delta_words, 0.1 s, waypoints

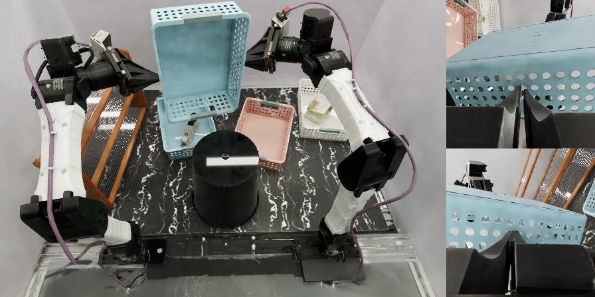R 45 422 583, -94 13 32, 22 93 29, 0. L -175 417 512, 78 19 59, 31 -94 -10, 0. Camera 864, -1 82 57, 100 1 0

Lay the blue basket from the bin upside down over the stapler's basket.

R left 45 up 12 near 2 tipaway 23 ccw 7 tipright 1 L left 6 up 1 away 31 tipaway 22 cw 3 tipleft 11 open 1
